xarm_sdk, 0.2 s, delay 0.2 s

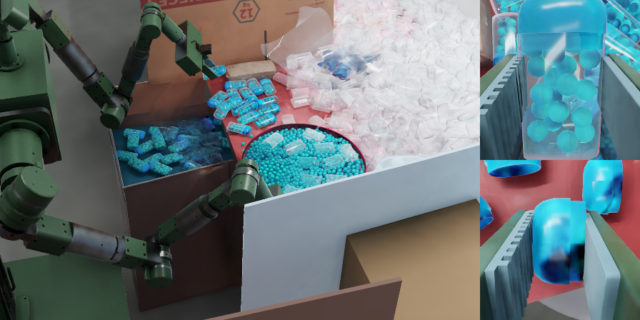R 585 -375 55, 37 -10 -92, -30 -95 -2, 21. L 534 299 126, 58 1 -81, -20 -97 -16, 34. Camera 173 -1547 1461, 17 72 -67, 97 -24 0
right.set_servo_cartesian([585.1, -375.3, 55.1, -179.0, -22.8, -17.7])
right.set_gripper_position(208)
left.set_servo_cartesian([534.0, 298.9, 125.9, -169.0, -34.1, -17.9])
left.set_gripper_position(337)

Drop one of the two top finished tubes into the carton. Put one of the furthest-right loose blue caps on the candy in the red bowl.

right.set_servo_cartesian([586.0, -373.3, 54.9, -178.8, -22.8, -17.8])
right.set_gripper_position(90)
left.set_servo_cartesian([477.7, 305.1, 39.8, -170.5, -35.2, -18.8])
left.set_gripper_position(102)
